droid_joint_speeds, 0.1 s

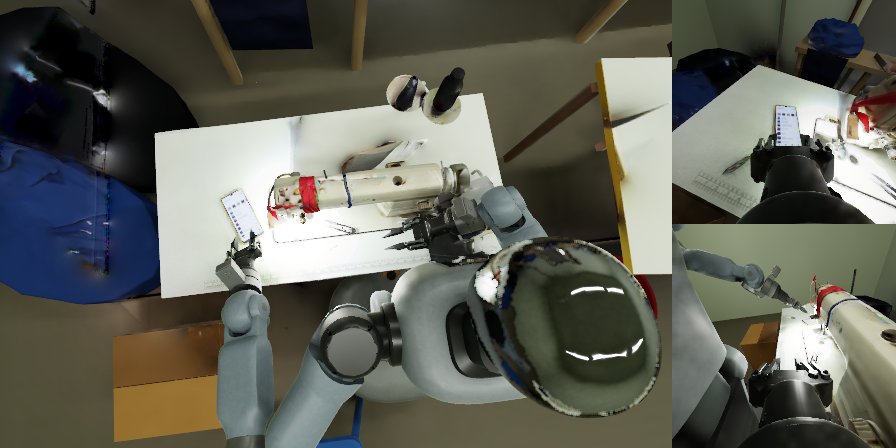R joints -69 65 10 130 -8 -40 -76, 195 76 140, -11 85 -51, 99 4 -16, 29. L joints 136 -52 -72 -129 -74 18 -13, 274 469 73, 71 13 -69, 32 -94 15, 49. Camera 75 217 1136, 18 -1 -98, -12 -99 -1

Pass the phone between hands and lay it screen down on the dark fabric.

[0.00, 0.00, 0.00, 0.00, 0.00, 0.00, 0.00, 0.71, -0.26, 0.37, 0.10, 0.02, -0.30, 0.42, -0.72, 0.12]
